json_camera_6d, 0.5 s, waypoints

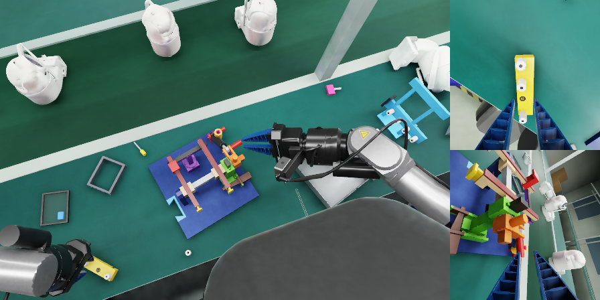R 58 -19 796, -91 -3 42, -28 -71 -65, 19. L -343 290 763, 0 34 94, 43 -85 30, 27. Camera 878, 0 -33 -94
{"right": {"position": [0.058, -0.019, 0.796], "rotation": [-0.315, 0.704, -0.637, -0.275, -0.710, -0.648], "gripper": 0.019}, "left": {"position": [-0.343, 0.290, 0.763], "rotation": [-0.903, -0.404, 0.145, 0.429, -0.851, 0.302], "gripper": 0.027}}

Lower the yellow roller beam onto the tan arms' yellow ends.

{"right": {"position": [0.058, -0.019, 0.796], "rotation": [-0.316, 0.703, -0.637, -0.276, -0.710, -0.648], "gripper": 0.019}, "left": {"position": [-0.344, 0.297, 0.784], "rotation": [-0.900, -0.411, 0.146, 0.436, -0.847, 0.305], "gripper": 0.046}}
